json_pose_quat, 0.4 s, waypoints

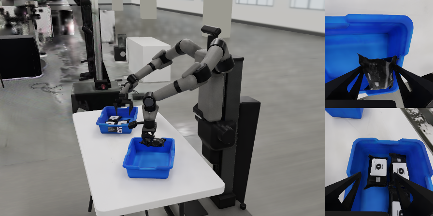R 476 -233 99, 23 63 -74, 94 -35 0, 78. L 438 192 92, -1 -11 -99, -43 -90 10, 74. Camera 912 1701 854, -32 -88 -34, -94 34 0
{"right": {"position": [0.476, -0.233, 0.099], "rotation": [0.206, -0.766, -0.532, -0.296], "gripper": 0.078}, "left": {"position": [0.438, 0.192, 0.092], "rotation": [0.053, 0.974, -0.220, 0.009], "gripper": 0.074}}

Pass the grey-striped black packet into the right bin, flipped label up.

{"right": {"position": [0.476, -0.234, 0.116], "rotation": [0.206, -0.768, -0.530, -0.293], "gripper": 0.079}, "left": {"position": [0.437, 0.198, 0.117], "rotation": [0.042, 0.975, -0.219, 0.004], "gripper": 0.067}}
